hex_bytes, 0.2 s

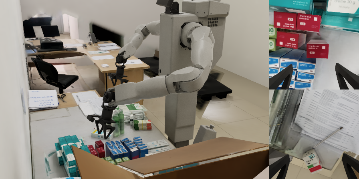R -123 743 2109, -13 98 -12, -70 0 71, 89. L -172 773 1409, -21 96 -18, -51 5 86, 73. Camera 925, 0 34 94, 100 0 0

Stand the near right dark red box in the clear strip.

7FF80B7FD7F77F57FF0358008008008008008002F7
